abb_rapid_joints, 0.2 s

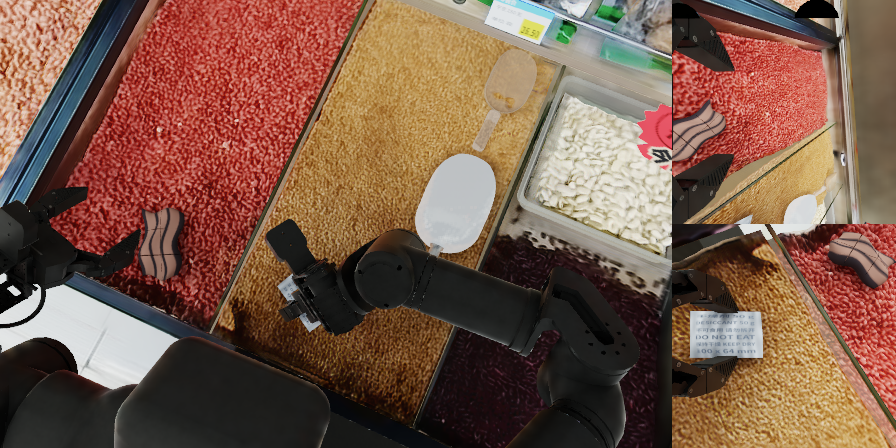R joints -70 -31 95 -115 -122 51 -52, 264 21 11, 3 23 -97, 84 -53 -10, 60. L joints 60 10 49 -154 29 37 -33, 272 345 130, 79 -22 -57, -28 -96 -2, 108. Camera 134 -78 1083, 24 9 -97, 36 -93 0
T_ROB_R: MoveAbsJ [-69.9,-31.0,94.7,-115.5,-122.3,51.0,-52.1], vmax, fine, tool0;
T_ROB_R: g_MoveTo 59.7;
T_ROB_L: MoveAbsJ [60.5,9.9,49.3,-153.7,28.5,36.7,-33.1], vmax, fine, tool0;
T_ROB_L: g_MoveTo 107.8;

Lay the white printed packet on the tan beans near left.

T_ROB_R: MoveAbsJ [-69.4,-31.1,95.0,-115.6,-121.5,50.7,-51.9], vmax, fine, tool0;
T_ROB_R: g_MoveTo 90.0;
